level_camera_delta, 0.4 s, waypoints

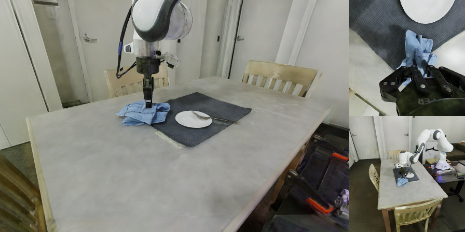R -85 244 576, 0 100 0, 8 0 -100, 22. Camera 314, 1 45 89, 100 -3 0

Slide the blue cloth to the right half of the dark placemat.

R547500612500499500478
